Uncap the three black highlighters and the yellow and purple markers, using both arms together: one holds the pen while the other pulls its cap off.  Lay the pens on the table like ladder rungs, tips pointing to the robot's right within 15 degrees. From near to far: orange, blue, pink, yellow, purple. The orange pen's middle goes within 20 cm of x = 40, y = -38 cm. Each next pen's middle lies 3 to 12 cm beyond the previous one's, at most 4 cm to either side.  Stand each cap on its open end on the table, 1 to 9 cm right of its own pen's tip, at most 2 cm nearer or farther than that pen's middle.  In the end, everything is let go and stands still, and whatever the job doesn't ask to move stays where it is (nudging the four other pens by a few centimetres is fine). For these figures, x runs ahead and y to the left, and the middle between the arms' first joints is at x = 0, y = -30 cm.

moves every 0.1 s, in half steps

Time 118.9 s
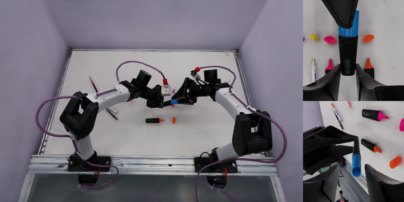C562 R531701366420555525556583498046 L516711365581558498497501400025

R497508509504502492500 L501494504
R501508508503504495500 L501494504
R501506508504504494500 L501496504
R501504508504504494500 L501496502
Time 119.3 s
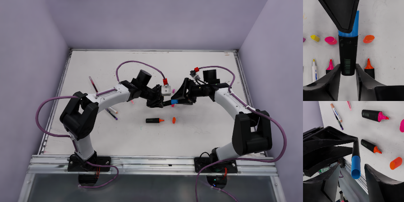C562 R531701366420555525556583498046 L516711365581558498497501400025

R502504508504502494500
R502502506503502495500
R501500504
hold
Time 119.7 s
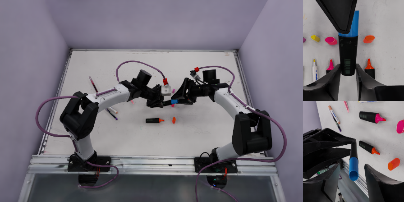C562 R531702367422557526558581497046 L516711365582558498497501400025

hold
R501496502
R499496503
R498496501
R499496503
R499496503
R501496502
R501496502
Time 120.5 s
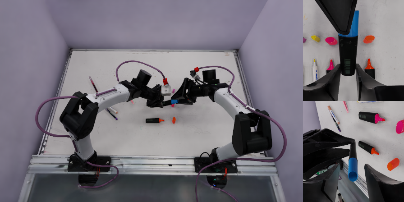C562 R531702367422557527558581497046 L516710365582558498497502400025

R501496502
R501496502
R501496502
R501496502
hold
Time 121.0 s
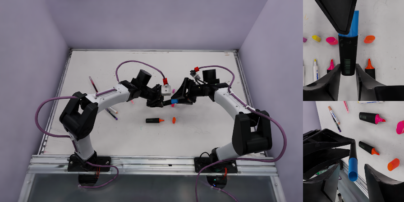C562 R531702367422557527558581498046 L516710365582558499497502400025

hold
hold
hold
R500502494500500500486
R499502492500500500486
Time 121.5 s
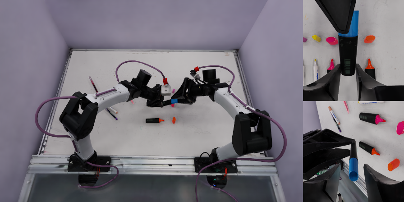C562 R531702367422557527558581498038 L516710365582558499497502400025

R499502492500500500460
R502502493500500500467
R502502493500500500477
R499502492498500501486
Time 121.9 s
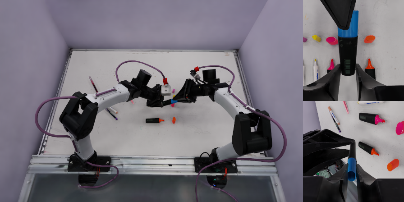C562 R531702368422557527559581498015 L516710365582558499497502400025

R499502492500500500486
R499502492500500500486
R499502492
R500502494
R504498494 L496504501499498503490
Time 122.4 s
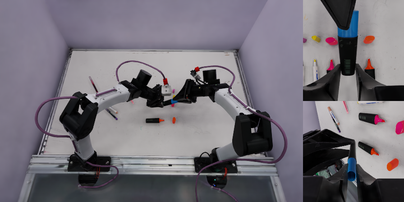C562 R532702367423557528559581498015 L516710365582558499497502400025

R509494495 L490508501499498504490
R525484494 L480514502500498513490
R537474492 L472522503500498519490
R553462493 L459530503498498526490
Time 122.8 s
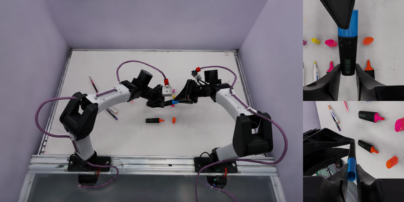C562 R533701366422556527558581498015 L517708364582557498494504400025

R560454497 L443542506498496532490
R565450500 L424562506495492542490
R570454496 L406584501491490551490
R575456497 L388606498486486561490
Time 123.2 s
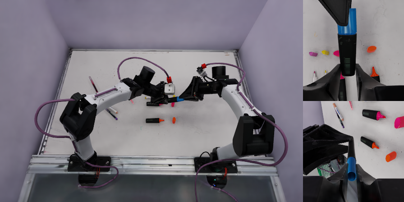C562 R539694366420554526556583502015 L522701366585553498489513401025

R563470499496504495490 L379618497481482563490
R551482500496506493490 L370632496475478565490
R537482497 L400606488479486551490
R519486494496494487490 L442578477486496540490
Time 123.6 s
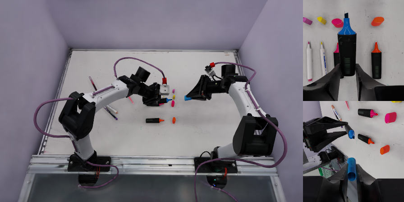C562 R547691365422556527558581498015 L508711369571571504498507400025

R518486503497494478490 L457568476488500540490
R516498503495496464490 L461566477488502542490
R516512503491496452490 L464562480491502545490
R515520501488496445490 L466560486493502544490
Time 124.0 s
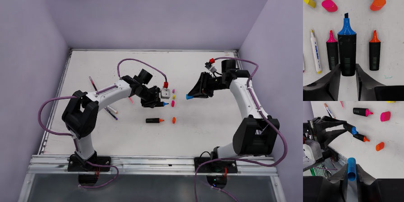C562 R548688366429566526568573500015 L504716367559581503498505400025

R520522502488498443490 L464564486494502546490
R526524502488500439490 L464574486493502542490
R528524503487502441490 L466578486494502540490
R528522503489502453490 L470566486493502532490
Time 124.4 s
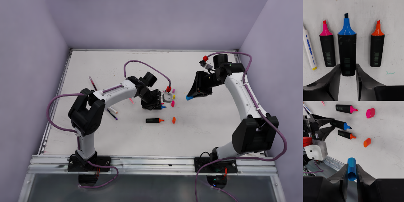C562 R548688365446581522583555501015 L502723367546589503497504400025

R529520505490504455490 L477558488495502523490
R528520503490504455490 L482552491494502514490
R523516505492504456490 L486552490494502513490
R521514508492504454490 L488554489493502511490
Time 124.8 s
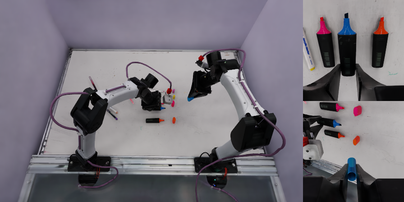C562 R549690365461590520592540502015 L501726367543590503498505400025

R525516507490506451490 L485558486493502511490
R526514508492506456490 L484556484493502511490
R526516508491508452490 L482552483491502511490
R529516505492508448490 L484550482491502511490
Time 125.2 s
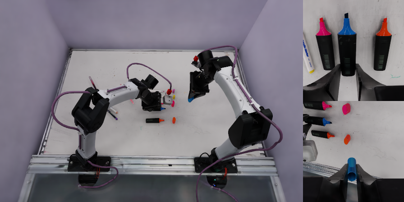C562 R549691365476596517597524502015 L501728367543590504498505400025

R528514508492508448490 L484546482491502511490
R527516506492508450490 L484544482491502511490
R529512505494508462490 L481544481491502511490
R528506508497508472490 L481544481491502511490
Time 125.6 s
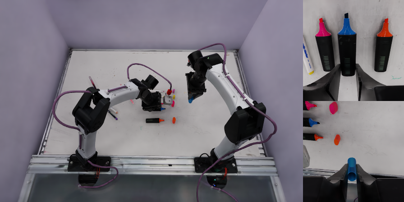C562 R550693365492599514600507501015 L501730367542591503498505400025

R524502509498508480490 L483540480491502511490
R520500510499506484490 L487524487494502508490
R516500510499506485490 L496506493
R516502510498506488490 L496500495
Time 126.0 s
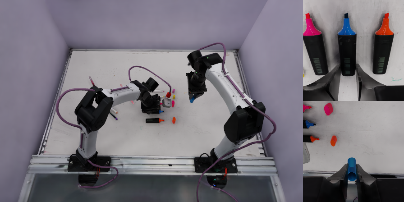C562 R551692365497599514600503500015 L499734366539592501497502400025

R511502507499504490490 L496500495
R508500504500502494490 L498500494
R506500500 L496500495
L496500495
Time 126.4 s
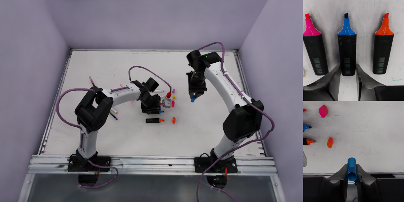C562 R552693366501599514600499498015 L500734366539592501497502400025

L496500495
L497500497
L497500497
L497500497
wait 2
L499500498500500500520
L499500498500500500520
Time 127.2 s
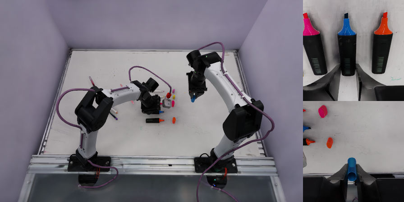C562 R552693366501599514600499498015 L499734365538593500496501400033

L500500500499500498519
L504496505
L507496508
L507496508
L507496508
L507496508
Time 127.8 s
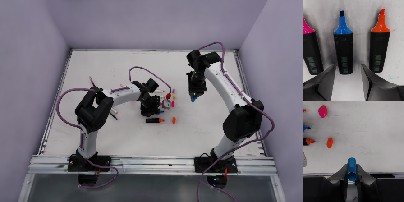C562 R552693366501599514600499498015 L498734364537593499496500400044

L508494506
L508496504
L505496503
L503494501
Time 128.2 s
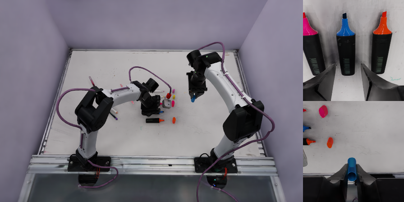C562 R552692366501599514600499498015 L499734365538592500496502400044

L502492499
L501478497
L499462498
L496436499
L492410501
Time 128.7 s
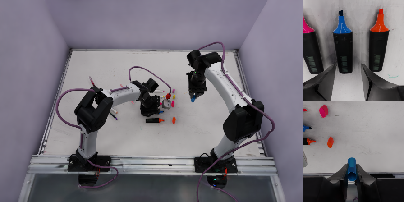C562 R552692366501599514600500498015 L498733364537593498496500400044

R490518501 L480394502503496497500
R480536502 L465394501503492497500
R465552503 L435414494499486498500
R451560512 L417430491498484501500
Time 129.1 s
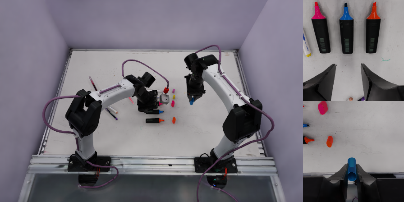C562 R550697364501599512600499500015 L494719365539592502499503400044

R453552517 L423450489496486501500
R450558522504506501490 L415464479495486504500
R447568525502508499490 L415472477495488504500
R449572523501508497490 L412476476495488504500
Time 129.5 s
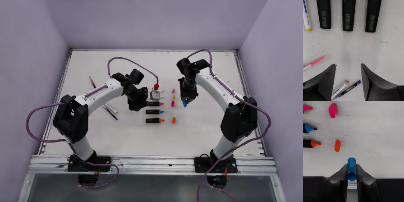C562 R543703364500599513600500501015 L482714364539592505507503400044

R449580523501506497490 L407474478496488501500
R454584521504506499490 L407472480496488501500
R461580523506506498490 L415478477494490502500
R468586523506508498490 L421482477494490502500
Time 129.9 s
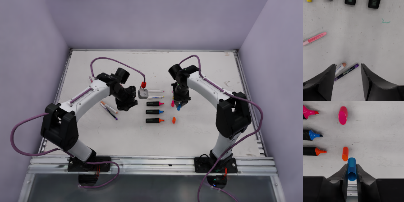C562 R537713364499599511600501501015 L469709363539592509514504401044

R472582524506506498490 L433488475494492502500
R478580522505506496490 L441492475494492502500
R481570521505506496490 L453492479494492502500
R487560519505506496490 L458494482494494500500
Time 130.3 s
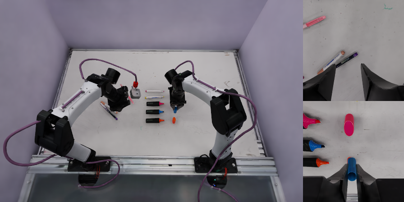C562 R534723365499599511600501500015 L461708361538592511518504402044

R493552517505506496490 L463496483494494500500
R497546516505504496490 L465498482494494500500
R498542513504504494490 L471496482494494500500
R500542513503504495490 L481496485494498500500
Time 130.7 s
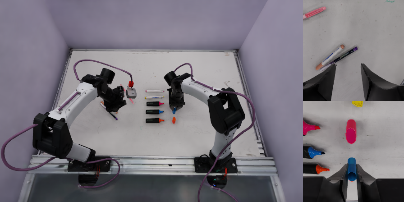C562 R533727366498599513600502500015 L457707360538592512521504402044

R501540510503504495490 L487498487
R501540510503504495490 L491500486
R502536508502504493490 L494500487
R501534510502504493490 L494500489
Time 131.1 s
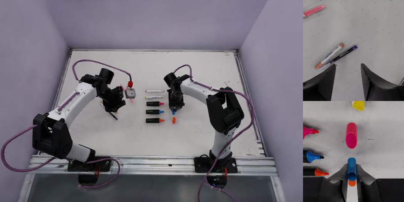C562 R533729366498599513600502500015 L456707360538592511521503402044

R502528508502504493490 L494500489
R502526506500504494490 L496500493
R504524505500504494490 L499498496
R504522505500504494490
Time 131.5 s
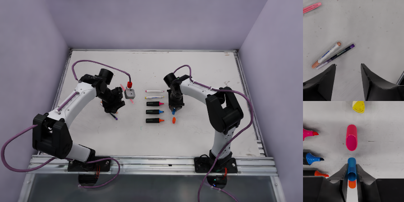C562 R533730367498599513600502500015 L455708359537592509521501402044

R504522505500504494490
R504522505500504494490
R503520503
R501512504
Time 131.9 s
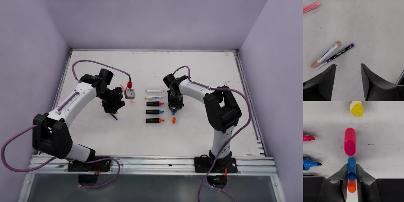C562 R533732367501599513600499498015 L455708358537592509521500402044

R501504502
hold
hold
hold
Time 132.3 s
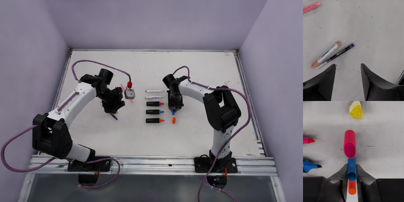C562 R533733367501599514600499498015 L455707358537592509521501402044

hold
R499498498500500500514
R499498498500500500506
R500498500500500500505
hold
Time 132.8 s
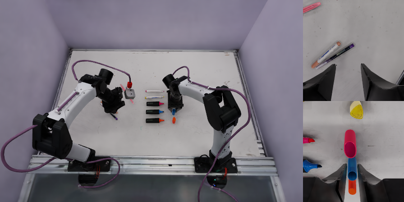C562 R533733367501599514600499498021 L455707358537592509521501402044

hold
hold
hold
R500498500501500502511
R500498500500500500511
